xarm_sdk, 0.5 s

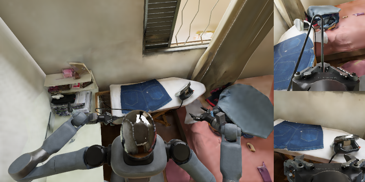R 306 -450 486, 76 31 -57, 39 -92 2, 103. L 310 127 422, 22 -80 -56, -96 -8 -25, 7. Camera -152 16 1485, 55 -4 -83, -7 -100 0
right.set_servo_cartesian([305.9, -449.8, 485.8, 178.0, -55.3, 24.5])
right.set_gripper_position(850)
left.set_servo_cartesian([309.9, 126.9, 422.2, -155.5, -52.2, -104.8])
left.set_gripper_position(55)

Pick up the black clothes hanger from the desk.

left.set_servo_cartesian([350.5, -14.9, 478.5, -148.1, -55.8, -115.5])
left.set_gripper_position(0)
